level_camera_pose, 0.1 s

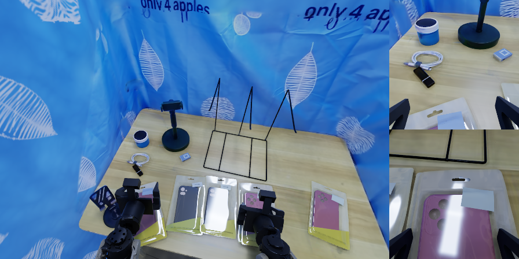R 214 676 232, 12 64 76, 99 0 -16, 89. L -174 624 289, 4 37 93, 100 -1 -4, 89. Base. Camera 708, 0 75 66, 100 0 0
R554669308512564576599500484089 L457656322504537593600499496089 B500500500

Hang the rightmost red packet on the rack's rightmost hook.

R553665308512562578599501484090
